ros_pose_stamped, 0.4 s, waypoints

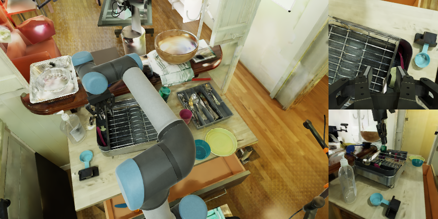R 504 228 299, -22 -3 -98, -17 98 1, 40. Camera -104 169 1069, 55 -22 -80, -36 -93 0
pose: {position: {x: 0.5039, y: 0.2278, z: 0.2985}, orientation: {x: 0.088, y: -0.990, z: 0.007, w: 0.111}}
gripper: {position: 0.0402}

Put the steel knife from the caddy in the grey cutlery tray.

pose: {position: {x: 0.5789, y: 0.2414, z: 0.2930}, orientation: {x: 0.082, y: -0.988, z: 0.007, w: 0.131}}
